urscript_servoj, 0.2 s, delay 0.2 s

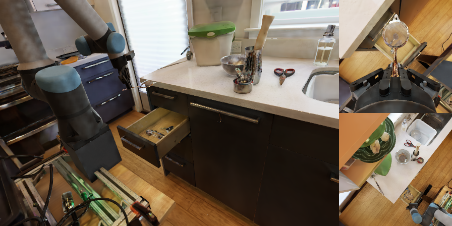R joints -174 -87 145 -152 -95 55, 337 148 35, 9 -8 -99, -75 -66 -1, 14. Camera -165 -643 369, 60 62 -51, 65 -74 -13
servoj([-3.0375, -1.5264, 2.5254, -2.6498, -1.6596, 0.9522])
rq_move(213)

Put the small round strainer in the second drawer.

servoj([-3.0395, -1.6105, 2.6694, -2.7213, -1.6745, 1.0923])
rq_move(255)
